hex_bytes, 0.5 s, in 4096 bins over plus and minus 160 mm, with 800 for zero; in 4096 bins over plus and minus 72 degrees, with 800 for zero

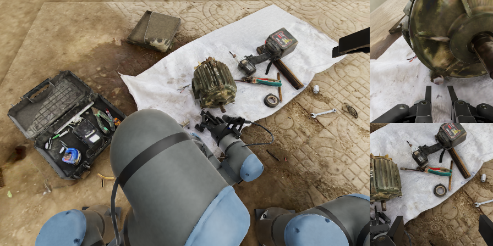R 363 307 306, -1 86 50, 100 2 -1, 88. L 77 693 361, -38 39 84, 86 49 16, 20. Camera 746, -1 91 42, 100 1 0

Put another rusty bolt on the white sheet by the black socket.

8008008008008008000008407FF89D800800800C3D
